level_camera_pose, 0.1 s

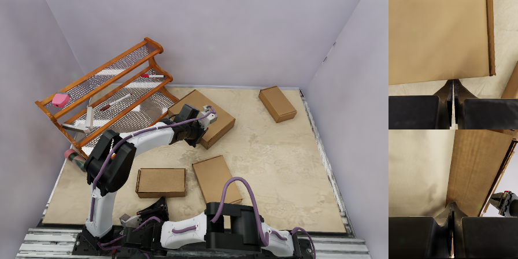R -120 840 249, -20 52 83, -16 -86 49, 0. L 23 813 499, 51 76 40, 64 -2 -77, 0. Camera 856, 0 83 56, 100 0 0
R470710312480552583484414549000 L506703375551576540564498423000

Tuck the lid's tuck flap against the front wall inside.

L507702376550575543565500424000
